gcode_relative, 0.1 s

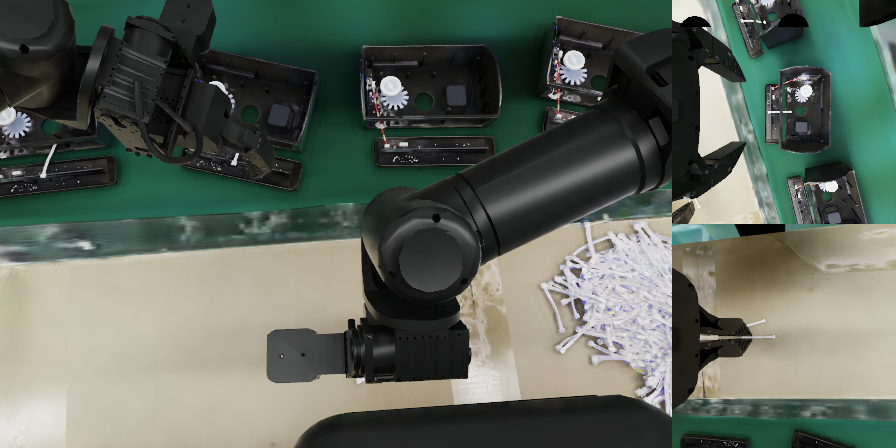R 173 -17 51, 0 0 -100, 100 -3 0, 4. L 418 178 99, -1 0 -100, -29 -96 0, 108. Camera 149 43 778, 25 -2 -97, -8 -100 0

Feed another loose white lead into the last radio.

T1 G91 G1 X8.1 Y-3.9 Z2.7 A0.0 B0.1 C-2.7 S0.0
